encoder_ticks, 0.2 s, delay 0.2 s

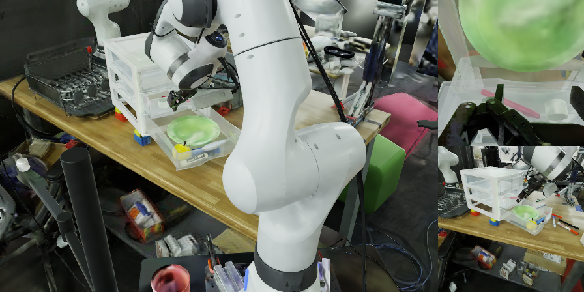R joints 24 31 -6 -111 68 172 -75, 696 184 167, 49 25 -83, -47 88 -1, 76. Camera -531 169 793, 84 -7 -54, -8 -100 0
2326,2403,1985,779,2826,4008,1194,76

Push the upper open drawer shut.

2338,2446,1964,848,2775,3984,1255,76
